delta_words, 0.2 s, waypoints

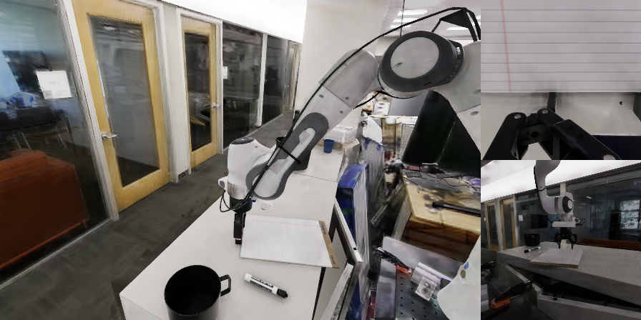R 14 562 640, 0 100 -2, -11 -2 -99, 80. Camera 565, 1 40 92, 100 -3 0

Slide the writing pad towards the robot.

R right 18 down 1 away 2 tipaway 1 cw 1 close 1
